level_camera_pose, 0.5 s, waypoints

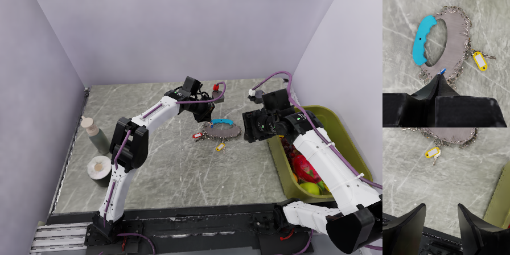R 208 656 419, -26 80 55, 94 7 35, 45. L 71 769 576, 74 65 17, 26 -4 -97, 2. Camera 881, -1 82 57, 100 2 0
R552664355474580555594507535045 L518692394574565517526496403002

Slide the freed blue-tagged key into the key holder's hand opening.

R557662355482577561596501527046 L527695399574564522529499404000
